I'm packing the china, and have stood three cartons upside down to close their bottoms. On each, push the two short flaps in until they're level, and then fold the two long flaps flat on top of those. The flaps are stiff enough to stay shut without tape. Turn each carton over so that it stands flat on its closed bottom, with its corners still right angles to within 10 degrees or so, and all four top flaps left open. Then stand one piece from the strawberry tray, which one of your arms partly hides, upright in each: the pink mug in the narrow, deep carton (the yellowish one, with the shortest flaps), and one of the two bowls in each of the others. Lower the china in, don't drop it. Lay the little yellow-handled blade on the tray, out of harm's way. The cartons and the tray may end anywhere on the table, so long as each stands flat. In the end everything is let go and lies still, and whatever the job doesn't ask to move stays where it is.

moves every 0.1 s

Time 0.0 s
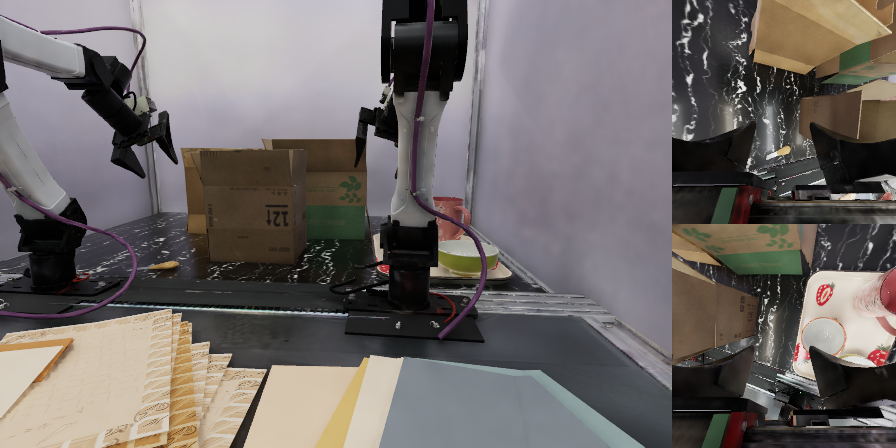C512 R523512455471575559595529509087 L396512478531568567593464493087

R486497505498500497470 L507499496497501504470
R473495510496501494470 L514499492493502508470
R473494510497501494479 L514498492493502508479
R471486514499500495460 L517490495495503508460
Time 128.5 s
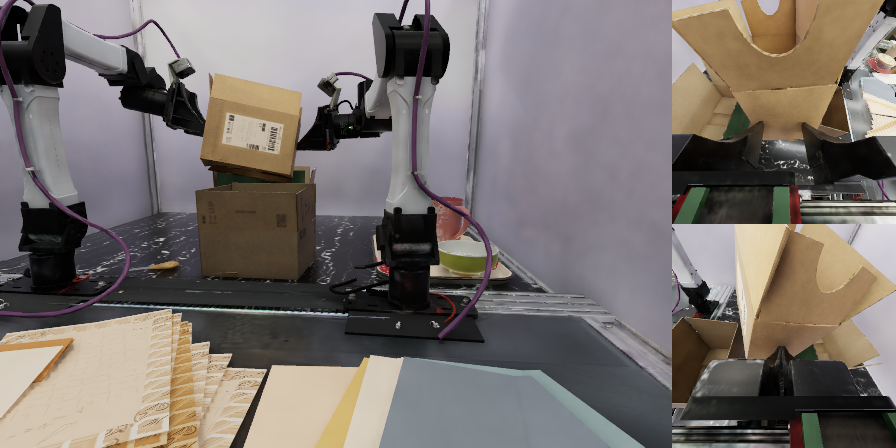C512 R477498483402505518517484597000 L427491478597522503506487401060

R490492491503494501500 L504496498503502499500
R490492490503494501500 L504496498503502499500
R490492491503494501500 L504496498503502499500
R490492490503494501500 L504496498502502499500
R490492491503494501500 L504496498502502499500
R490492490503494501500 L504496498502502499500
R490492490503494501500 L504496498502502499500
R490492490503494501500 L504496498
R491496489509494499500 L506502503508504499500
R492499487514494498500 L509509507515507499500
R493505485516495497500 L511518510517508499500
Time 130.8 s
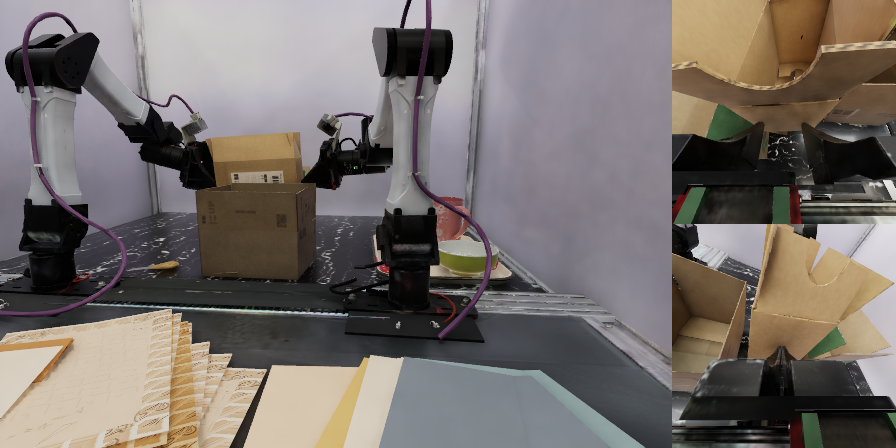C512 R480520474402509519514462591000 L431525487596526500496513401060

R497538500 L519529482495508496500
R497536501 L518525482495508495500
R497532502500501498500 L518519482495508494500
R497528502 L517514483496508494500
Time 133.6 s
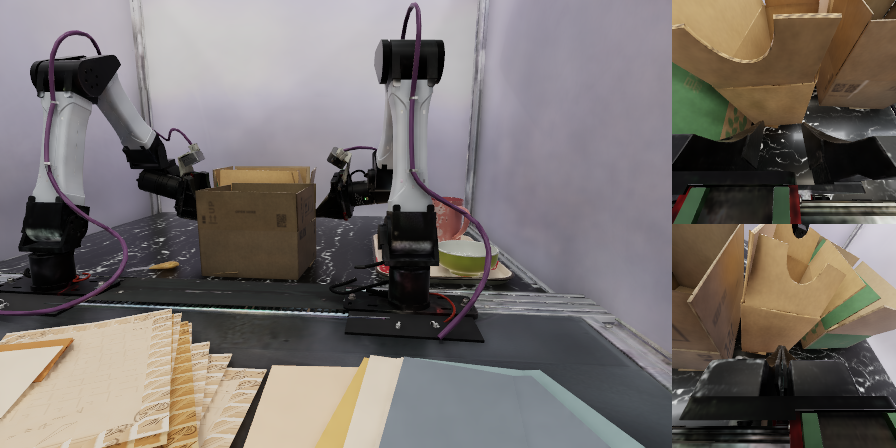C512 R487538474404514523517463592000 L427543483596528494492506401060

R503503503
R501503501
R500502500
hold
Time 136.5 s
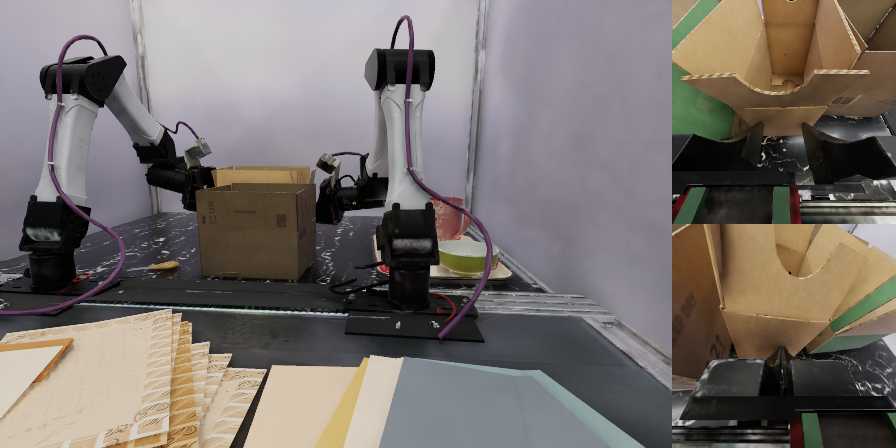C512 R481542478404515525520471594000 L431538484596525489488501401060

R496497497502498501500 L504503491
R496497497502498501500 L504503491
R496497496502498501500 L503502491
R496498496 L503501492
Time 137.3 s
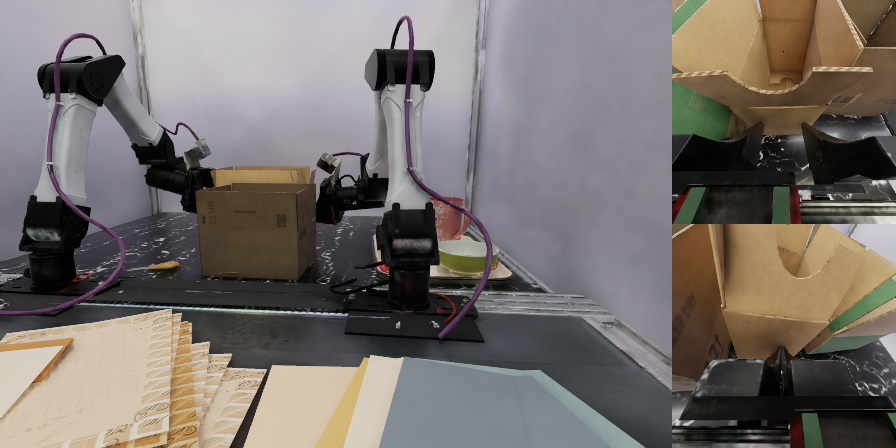C512 R481542478404514525520470593000 L431539483596526489488502401060

R496499496 L503500497
R496499497 L503499497
R496499497 L503500497
R496499497 L503499497
R496499497 L503500497
R496499497 L503499497
R496499497 L503499497
R496499497 L503499497
R503501495 L495501495499502500500
R510503494499498500500 L487502493499503501500
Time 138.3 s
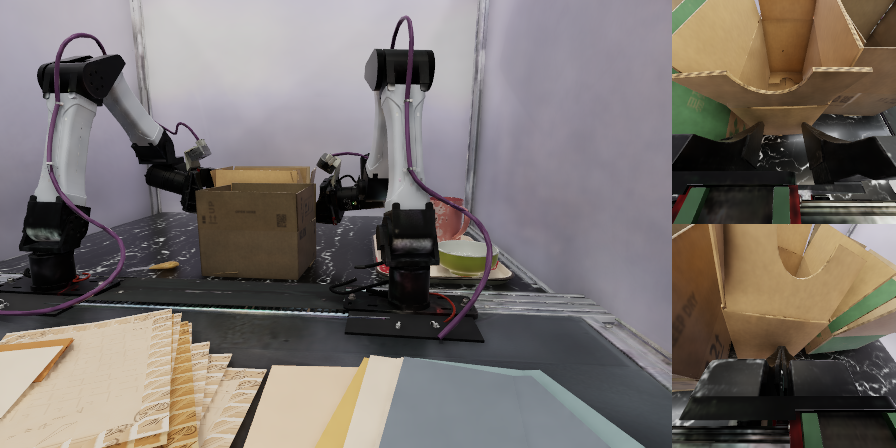C512 R481542477404514525520470593000 L431539482596526488487501401060

R517504494498499499500 L481503497499502502500
R523506495497501499500 L475504505499499502500
R529506495491505497500 L469500508498494503500
R533502495488509497500 L463495507497489504500
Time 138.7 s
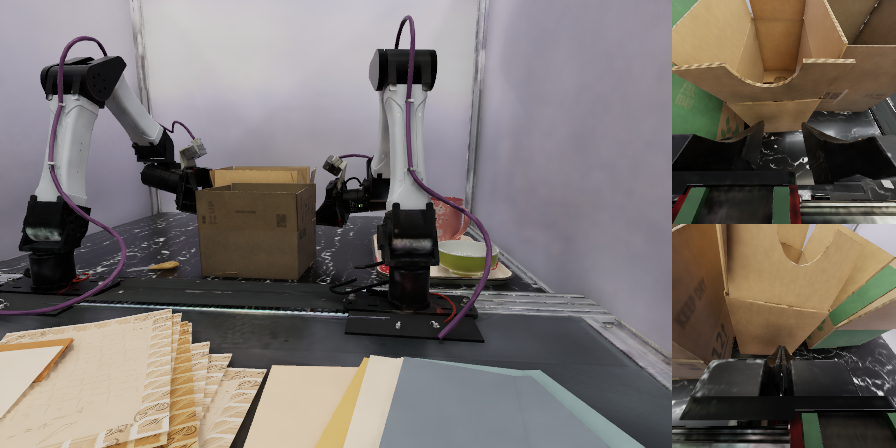C512 R485543476404515524519472594000 L428539480596526486486499401060

R535496491485511496514 L459486504497485506500
R538492490483513495507 L457477499497483507500
R541492488481515494508 L458472497496482508500
R543494488480517493500 L459472499495481508500
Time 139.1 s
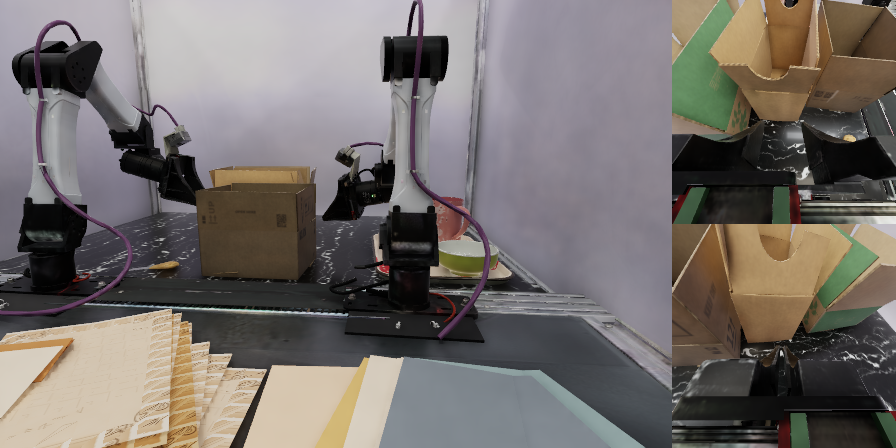C512 R495539474407520532528482594007 L419530479596529499499500400060

R546494488479518493510 L459475498492479509500
R549494487479518492508 L458477496490478509500
R552495485478518492514 L458475496490476510500
R553495482478518492509 L457473497491475509500
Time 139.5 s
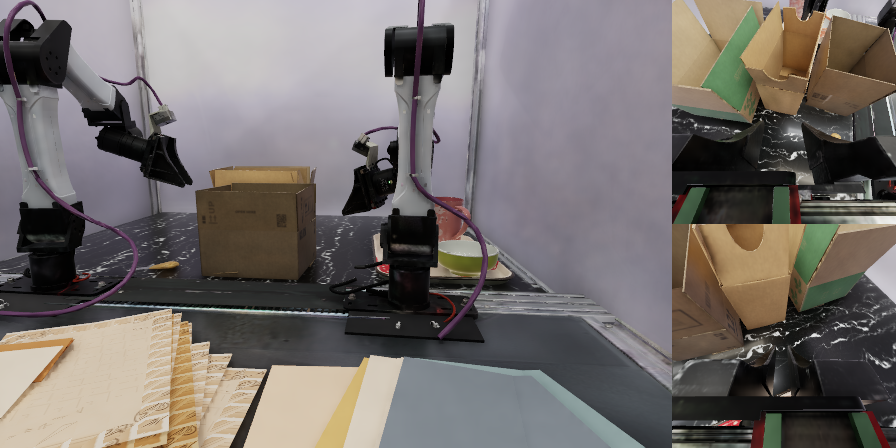C512 R508536472415530543543494590021 L411519477593534515517498401060

R539498482481514494506 L465484499491479508500
R538497480481513494509 L465484499491479507500
R540495479481513494508 L465483500491478507500
R536493482485512494506 L466486502493480507500
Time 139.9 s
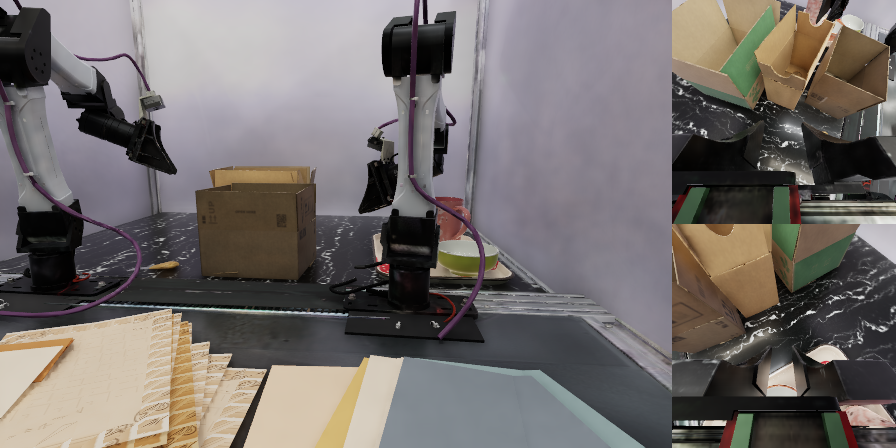C512 R519535470422540548555505584032 L405512474588539527533493406060

R542492481485513494500 L465478503496478508500
R541494478483513494500 L464473504497477508500
R536494481485511494500 L465476506497479508500
R539497481486511494500 L464474506498479508500
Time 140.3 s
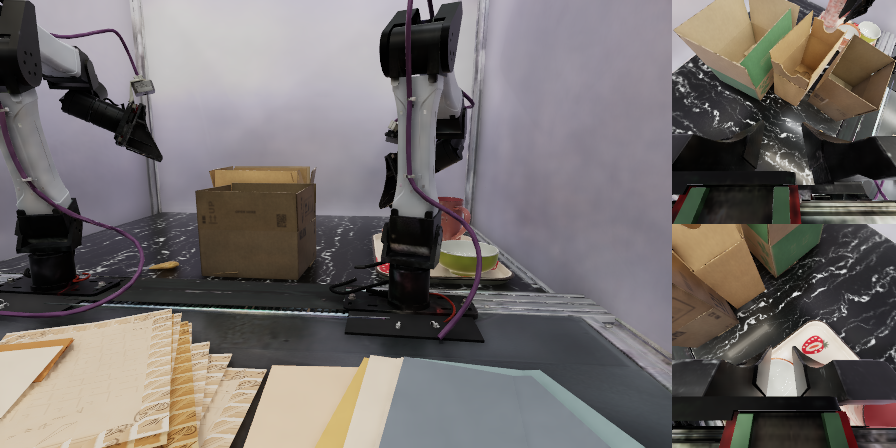C512 R529532468430548553564509576032 L400505473582542539546493411060

R536503479485509495500 L466477505497480507500
R536505480485509496500 L467480504497480507500
R531505482487508497500 L470483504498482507500
R524505484489506498500 L473485505500485506500
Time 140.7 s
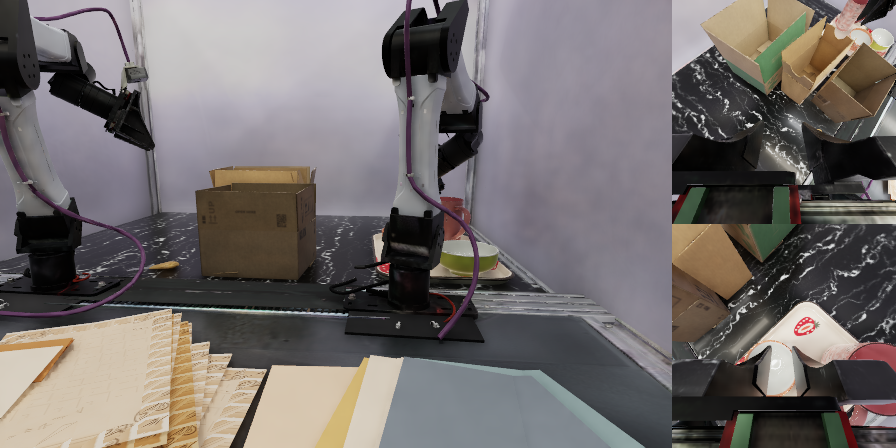C512 R540533466438556555572514568032 L395499472574546549557494418060

R519504486491504499500 L475487507501487506500
R519503489492504500500 L475489509501489505500
R518503489493504500500 L477489509502490505500
R516502489494504500500 L477489509502490505500
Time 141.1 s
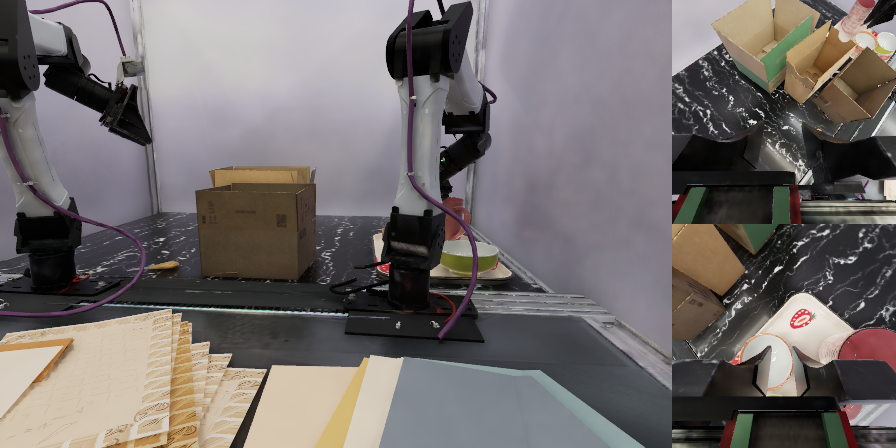C512 R544535465439558555574516565032 L393496472571547552561494421060

R514501489494503500500 L478490509503491506500
R514500490494503500500 L478489509503491506500
R514500491494503500500 L478489509503491506500
R512500490495502500500 L479490509503491505500
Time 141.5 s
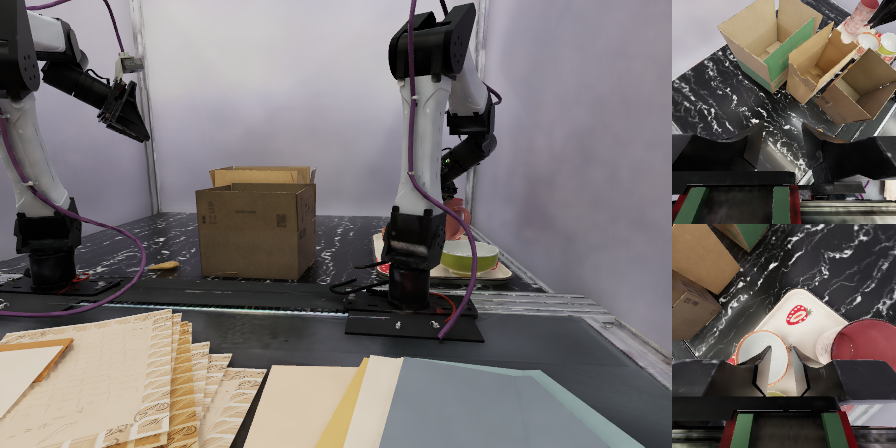C512 R547536466441559555575517563032 L392494472570547554563496422060

R509499489495502500500 L480493508502492505500
R506498489495501500500 L480494508502492505500
R505498489495501500500 L480495509502492505500
R505498490496501500500 L480495510502492505500
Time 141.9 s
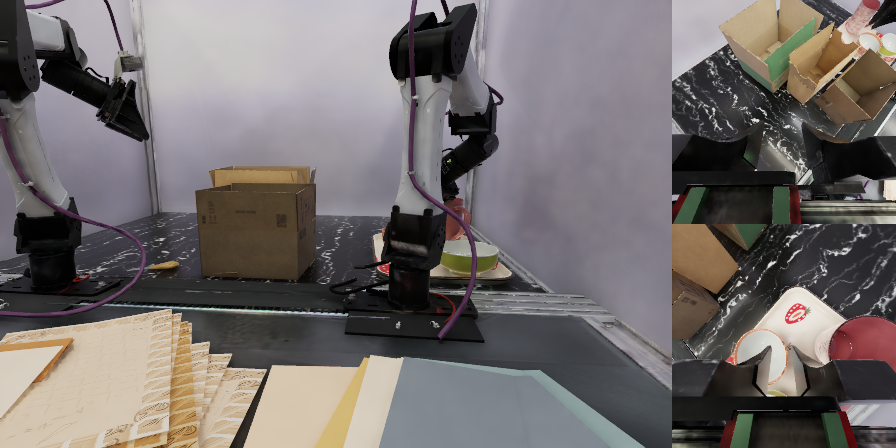C512 R548536465441559555576517563032 L392494472569547555564497423060

R505498490496501500500 L481495510502493504500
R504498490496501500500 L484496509502494504500
R500499491496500501500 L490499506501497502500
R497500493496500501500 L494502505
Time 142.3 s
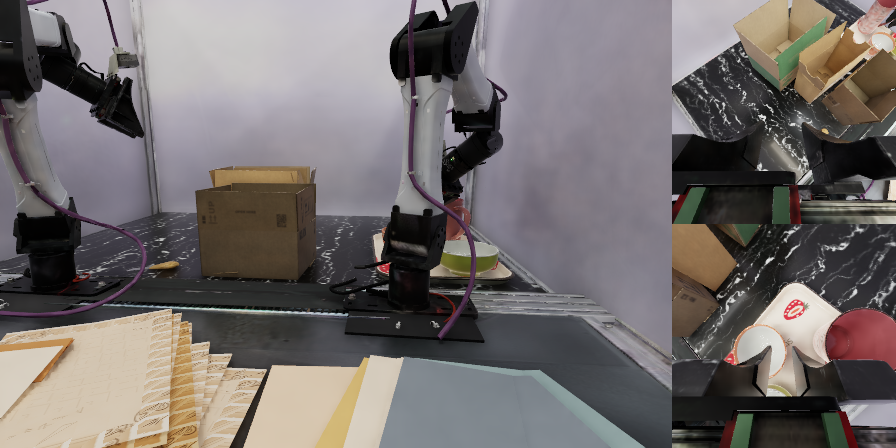C512 R549535464442561555577517562032 L388492473564548559568500427060

R497501495497500502500 L497502504
R498501498 L499500502
hold
L501498500
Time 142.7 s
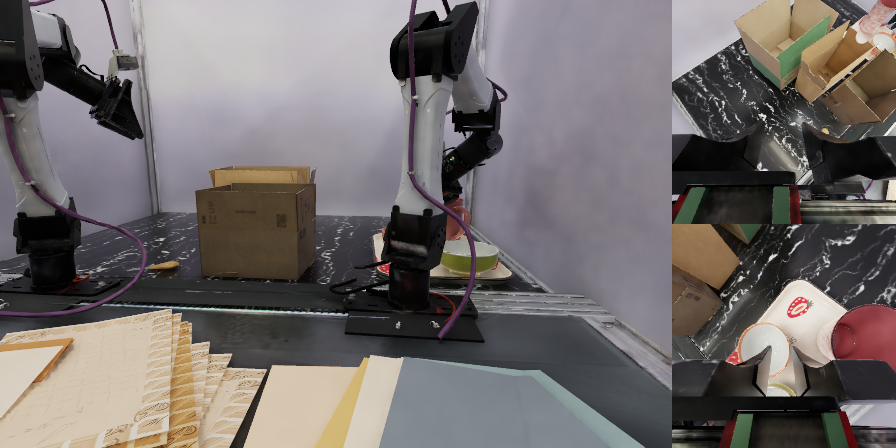C512 R549536463441561553576520561032 L387493474564549559569499427060

L501498500
hold
hold
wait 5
R505509503503501498500
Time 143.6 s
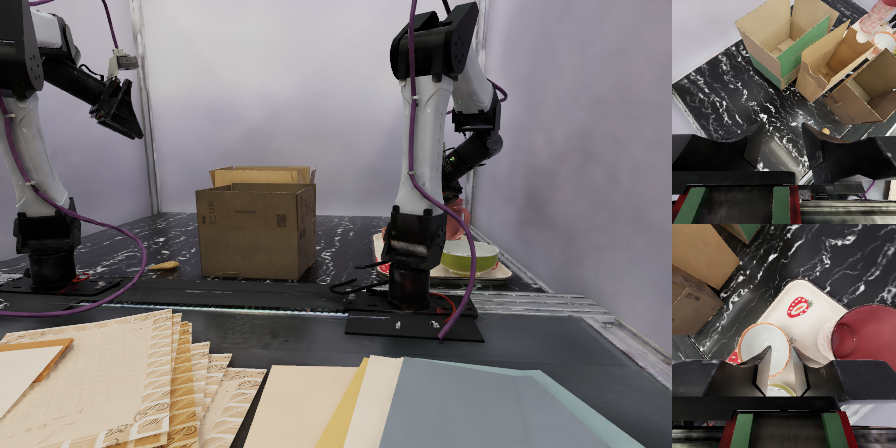C512 R549536463442561553576520561032 L387493474564549560568500427060

R509519504504502497500
R507526502503502497500
R502533497
R498532495499501501500
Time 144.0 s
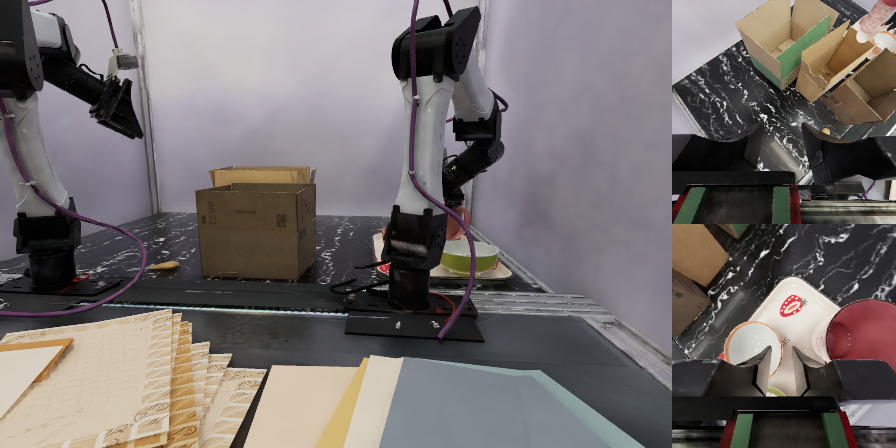C512 R551541464444561556578515561032 L387493474564549560568500427060

R498529495
R497525494498501502500
R496523493498501502500
R496517493498501502468
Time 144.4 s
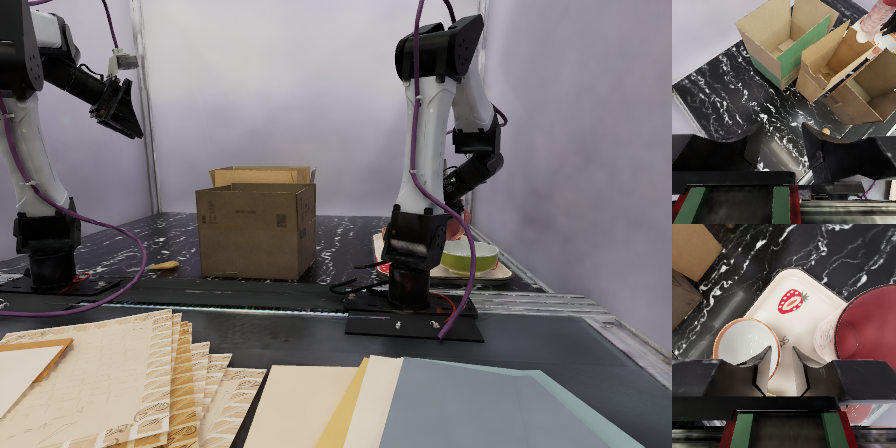C512 R551547464444561556578516561026 L387493474564549560568500427060

R496513493498501502468
R496510493498501502480
R496509494498501501495
R496509494498501501495
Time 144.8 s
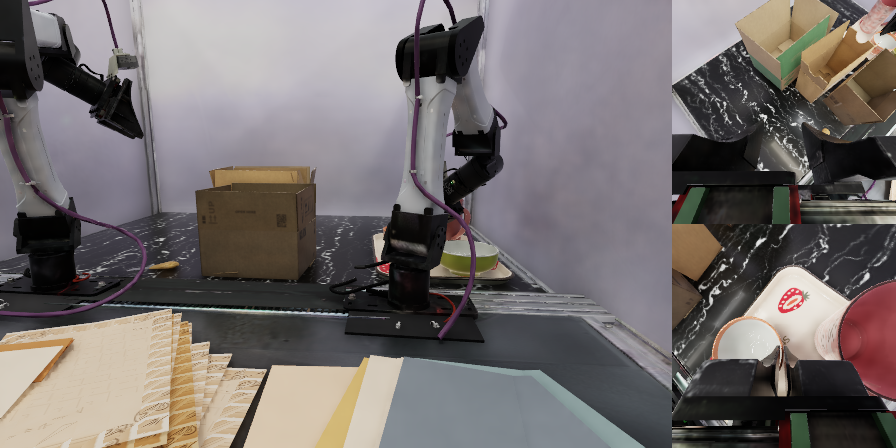C512 R551547464444561556578517561006 L387493474564548560568500427060

R496509494498501501495
R494496492497501502495
R493484489495500503495
R491476493495500502495
